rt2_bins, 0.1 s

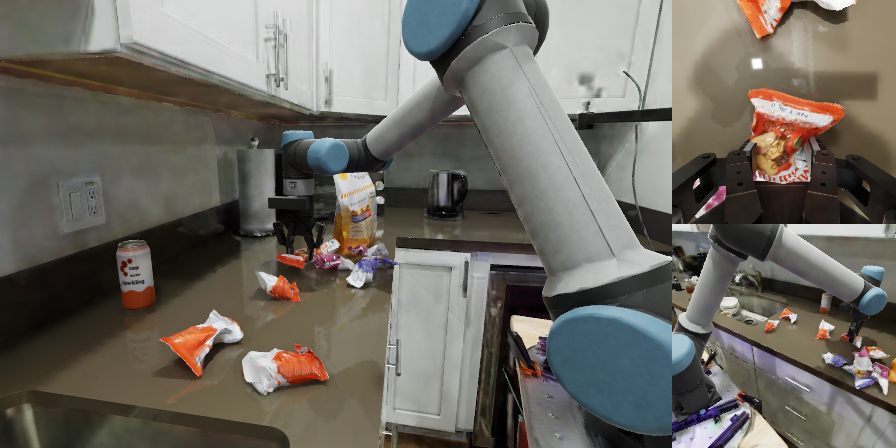R 636 -264 48, -1 1 -100, 99 11 -1, 37. Camera 237 513 321, 35 -91 -21, -93 -36 1

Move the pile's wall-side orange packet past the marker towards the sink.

0 128 128 132 128 128 128 255
